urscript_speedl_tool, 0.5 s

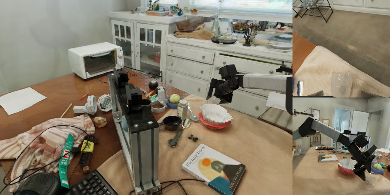R 378 526 852, -5 67 74, 95 26 -17, 74. Camera 576, 0 51 86, 100 1 0

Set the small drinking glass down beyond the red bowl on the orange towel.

speedl(in_tool([0.032, -0.006, -0.084, 0.01, 0.01, 0.00]), a=5)
rq_move(0)
